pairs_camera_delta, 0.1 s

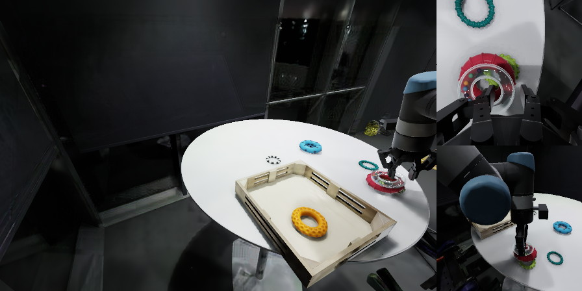R 579 89 546, 27 84 47, 87 -1 -49, 37. Camera 430, -2 -87 -49

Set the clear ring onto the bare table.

position x=+2 y=+9 z=+4 rotation rx=-0.3 ry=-0.1 rz=+0.1 grip=-5
